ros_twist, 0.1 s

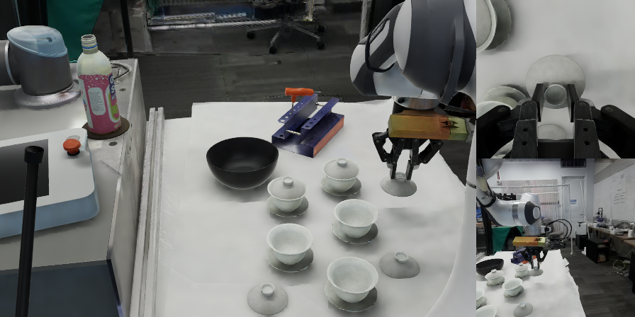R 642 -64 106, 1 2 -100, -4 -100 -2, 25. Camera -253 203 732, 83 6 -55, 5 -100 -4

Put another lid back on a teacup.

twist: {linear: {x: -0.039, y: 0.058, z: 0.017}, angular: {x: -0.01, y: 0.01, z: 0.04}}
gripper: {position: 0.000}
